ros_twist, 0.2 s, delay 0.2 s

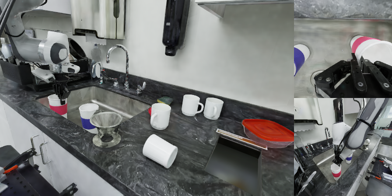R 432 311 143, -1 8 -100, 3 100 8, 7. Camera 21 -470 498, 79 49 -36, 55 -83 8

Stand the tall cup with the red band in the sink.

twist: {linear: {x: 0.002, y: 0.003, z: 0.002}, angular: {x: -0.01, y: 0.00, z: 0.01}}
gripper: {position: 0.032}
